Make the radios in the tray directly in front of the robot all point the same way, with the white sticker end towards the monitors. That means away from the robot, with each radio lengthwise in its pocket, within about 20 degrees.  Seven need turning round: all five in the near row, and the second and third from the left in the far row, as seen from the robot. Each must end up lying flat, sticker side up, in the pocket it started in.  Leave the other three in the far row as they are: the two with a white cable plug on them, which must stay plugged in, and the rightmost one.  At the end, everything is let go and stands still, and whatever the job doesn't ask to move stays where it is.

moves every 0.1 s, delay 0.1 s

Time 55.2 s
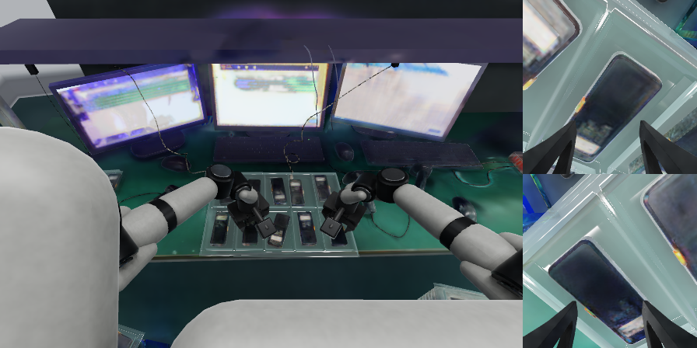C546 R557668357500600499418501557052e590584281 L490668357499600499411498454052e446579291

R517465497501480500500 L520492502501537500500
R519466494501480500500 L534491501501524500500
R520470494501481499500 L542492499501520499500
R519475494501484500500 L535496497500518500500
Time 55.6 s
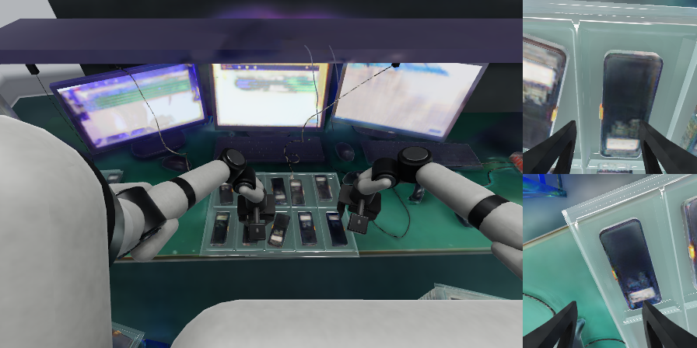C546 R564655355501600500405501530052e597575283 L498666357499600501400499499052e455574298

R515482495501488500500 L524497498500513501500
R514488496501490500500 L520497499500511500500
R512492496500491500500 L517498499500510500500
R513494497501493499500e505490500 L514498499500508501500
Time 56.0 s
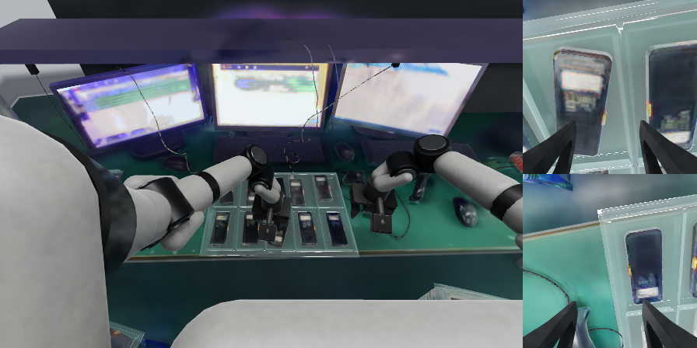C546 R569650352499600500401499513052e601570283 L507666356499600501401499517052e463573301

R511494499501494499500 L513497500501507500500
R511495498500495498500 L510497501501506500500
R507496499501496499500 L507498500500505501500
R506496499501496499500 L506499499500504501500
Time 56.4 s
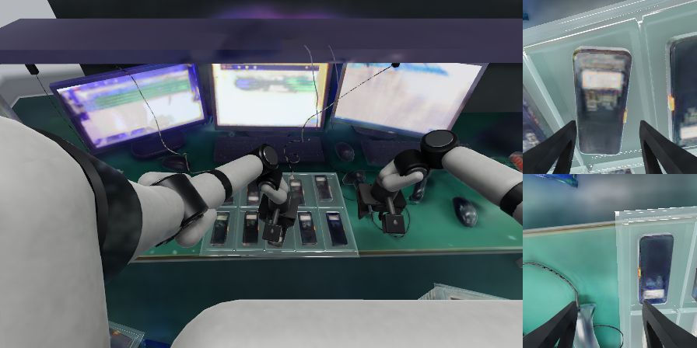C546 R572648351500600500400500505052e602568282 L511666356500600501403499525052e468573302

R506496499501497499500 L506498500500504500500
R503498500 L502500501
L500502500
L500502501
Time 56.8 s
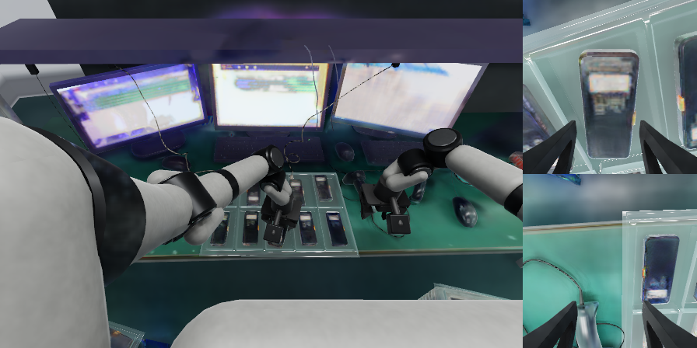C546 R574648351500600501400500503052e603567282 L513667356499600501404499529052e471572303

Re500493503
Re500493503
R502498502 L501498501
R502497503 L501498501
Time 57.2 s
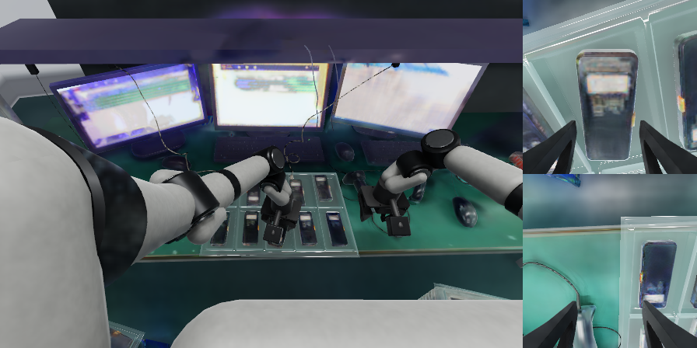C546 R573648350500600500400500501052e603566282 L513667356499600501404499529052e472572303

hold
hold
hold
hold
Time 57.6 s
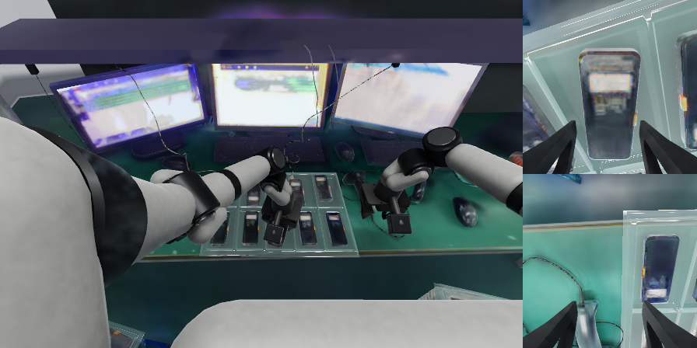C546 R574647351501600501400501502052e603566282 L513667356499600501404499529052e472572303

hold
hold
hold
L499500500500500501506
L498502501500500501506
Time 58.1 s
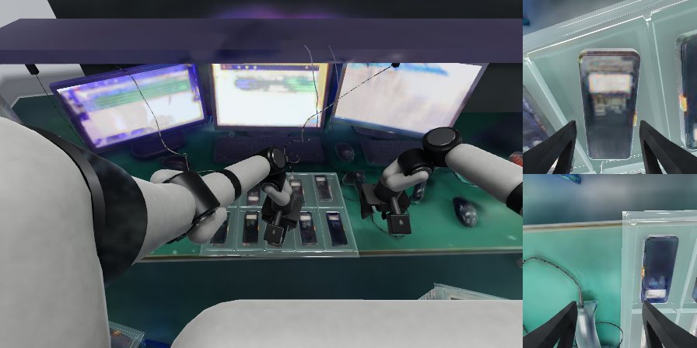C546 R574647351500600501400500502052e603566282 L513667356499600501404499529053e472572303

L499504501
L501506500
L503504499
L503503500
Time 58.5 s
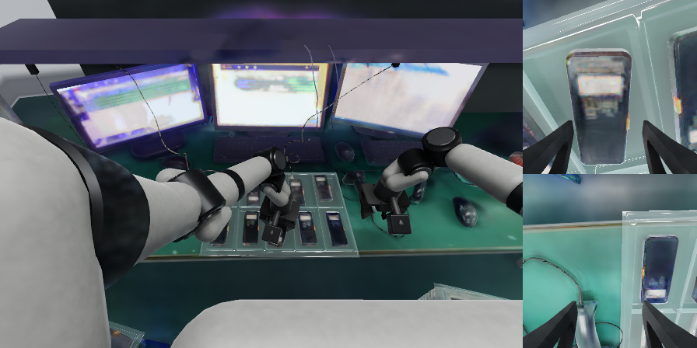C546 R574647351500600501400500502052e603566282 L512669357497600501405497530056e474572304

L502503500
L501505499
L502506499
L503506498
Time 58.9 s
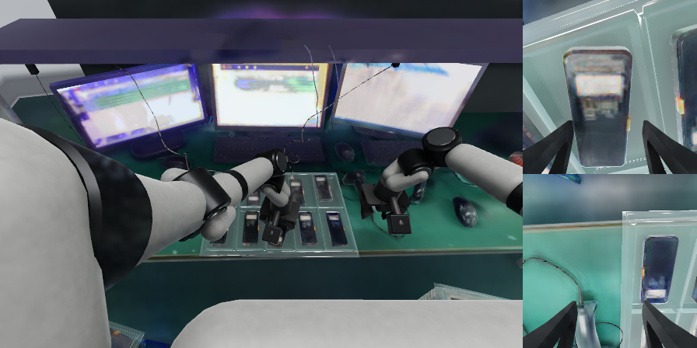C546 R574647351500600501400500502052e603566282 L512670357498600502405497530056e476571304

L502506498
L501505498e504495501
L500505498e503496501
L500505499
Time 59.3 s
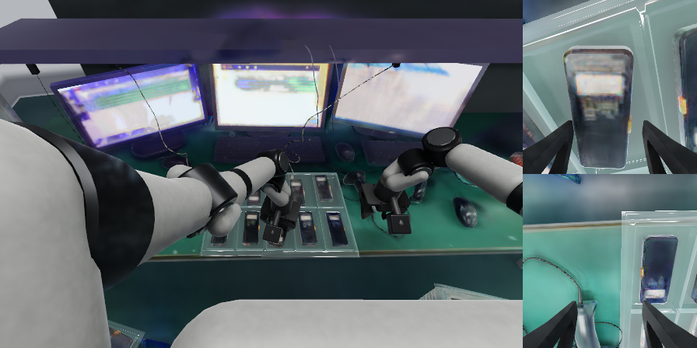C546 R574647351500600501400500502052e603566282 L512670357498600501405498530056e478570305

L500505498
L500505498
L501505498
L502504498
L501505498
L502505498
L501505498
L500505498
L500505498
L500505498
L501493498
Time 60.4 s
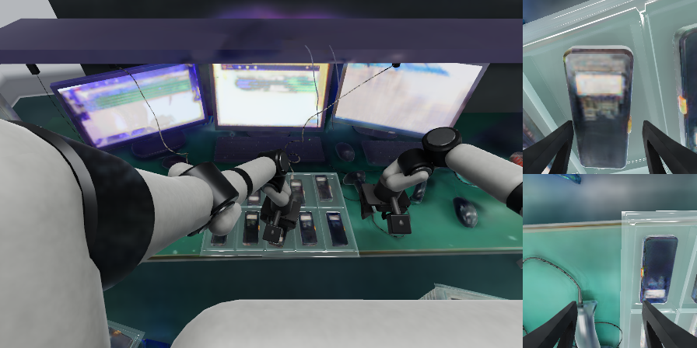C546 R574647351501600501400500502052e603566282 L512670357498600501405498530056e478570305

L501481498
L497486500
L492495507
L496502501
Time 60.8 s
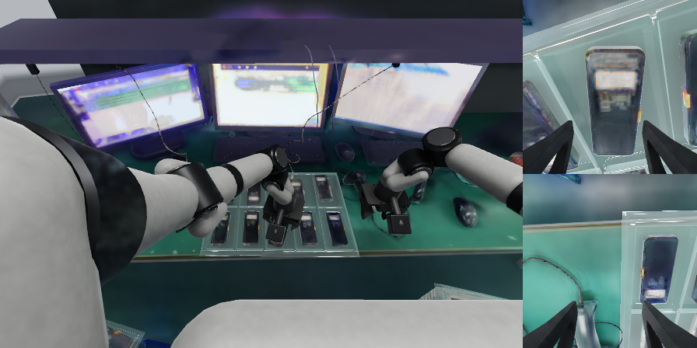C546 R574647351501600501400500502052e603566282 L514666357499600502405499530056e473569304

L499502498
L502500498
L502500498
L502500498
L502500498
L502500498
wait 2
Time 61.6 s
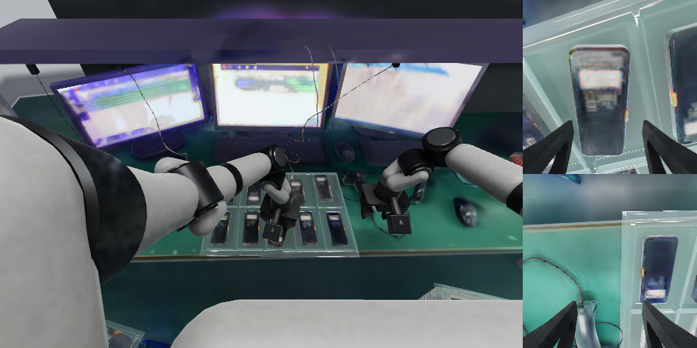C546 R574647351501600501400500502052e603566282 L512667357498600502404497529056e473569305

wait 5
L500502500500500500506
L500504500500500500506
L499506500
L499505502
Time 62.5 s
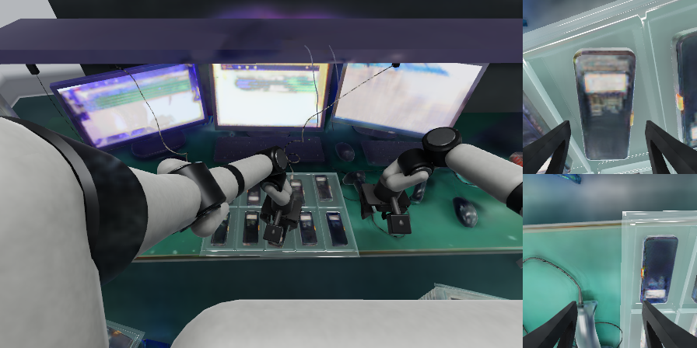C546 R574647351501600501400500502052e603566282 L513668356498600501405498530061e474569305

L499505502
L501504501
L500505501
L499503502
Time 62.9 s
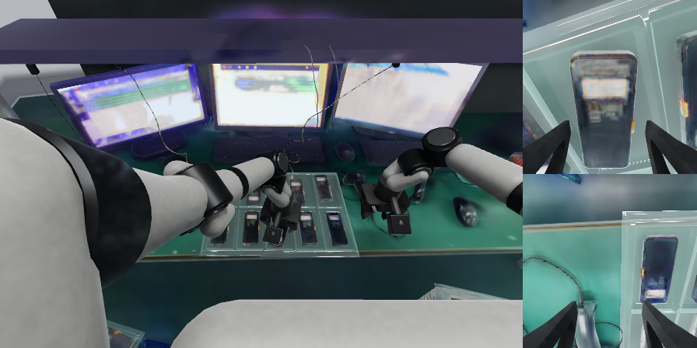C546 R574647351501600501400500502052e603566282 L513670356498600501405498530061e476569305

hold
hold
L499499502
L499500502
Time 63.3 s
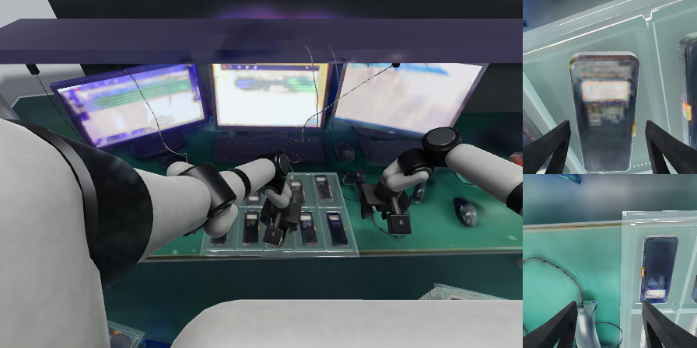C546 R574647351501600501400500502052e603566282 L513670356498600501405498530061e477570305

hold
hold
hold
hold
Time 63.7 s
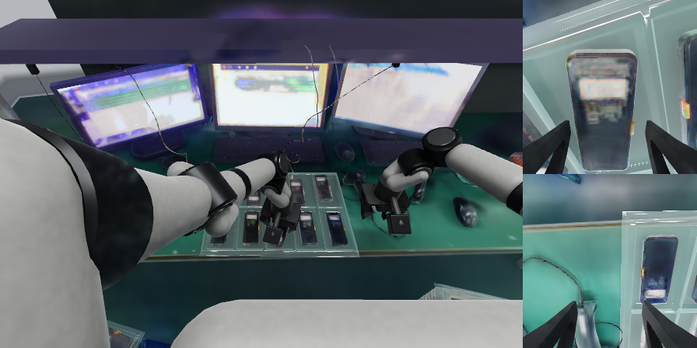C546 R574647351501600501400500502052e603566282 L513671357498600502405498530061e478570305

L499501500
L499503500
L500505500
L502503499
L503500498
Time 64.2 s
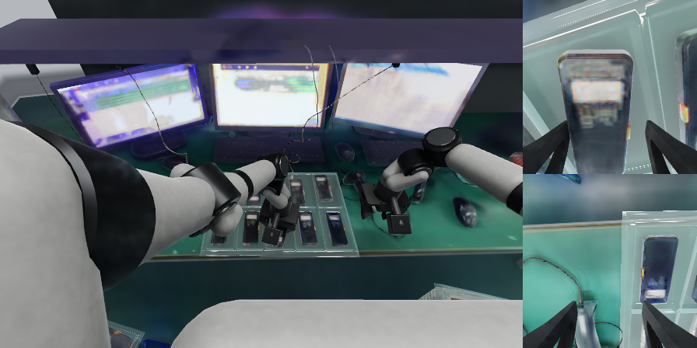C546 R574647351501600501400500502052e603566282 L512672357498600502404497529061e479570305

hold
hold
hold
hold
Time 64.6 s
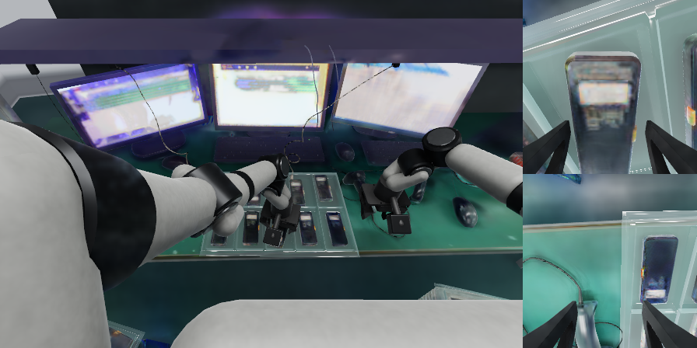C546 R574647351501600501400500502052e603566282 L513672357499600501404498529061e480570304

hold
hold
hold
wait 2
L500500500500500500460
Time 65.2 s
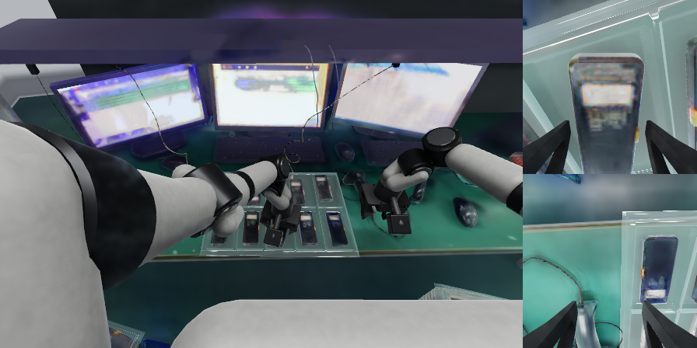C546 R574647351501600501400500502052e603566282 L513672356499600501404499529061e480570304

L500500500500500500460
L499499501500500500460
L498499501500500500460
L498500500500500500460
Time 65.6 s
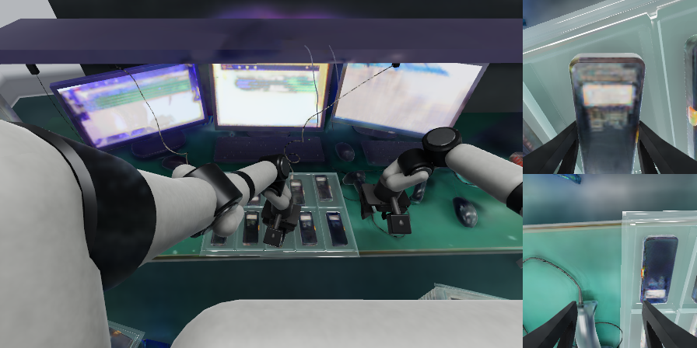C546 R574647351501600501400500502052e603566282 L513672357499600501405498530046e480570304

L499500500500500500460
hold
hold
L499491503
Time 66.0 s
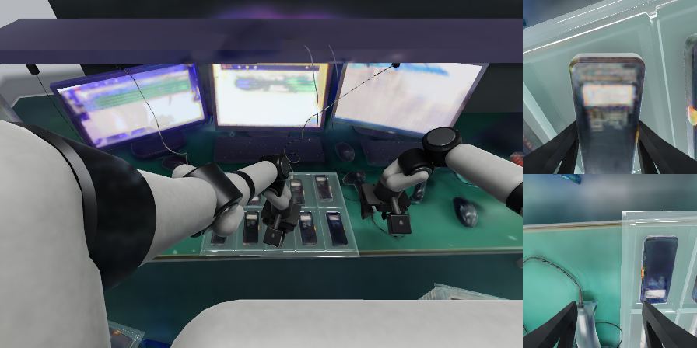C546 R574647351501600501400500502052e603566282 L513672357499600501405498530046e479570304

L499484504
L498483504501496501490
L498484504501492501490
L497489500500486501490
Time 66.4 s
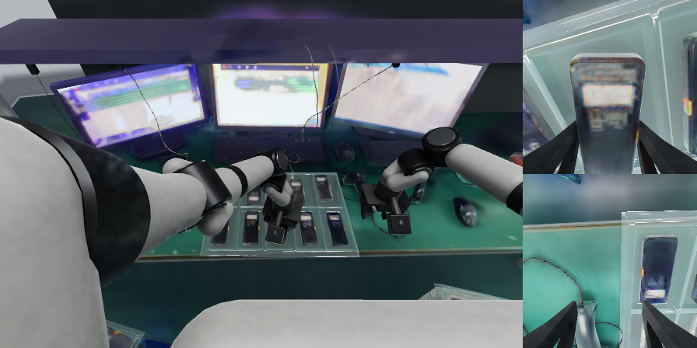C546 R574647351501600501400500502052e603566282 L514668356500600501403500526046e475569305

L495492498500482501490
L495495498500467501490
L495499498500453501490
L493504493498449500490
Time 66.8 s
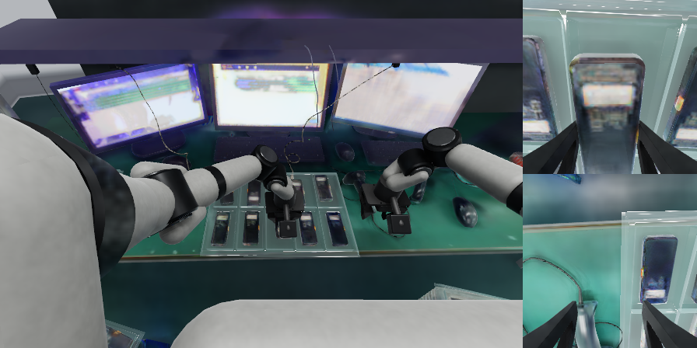C546 R574647351501600501400500502052e603566282 L515663359500600504401500486046e463571302

L493509487496450500490
L496507489497449500490
L500504491497449499490
L505502491498450498490
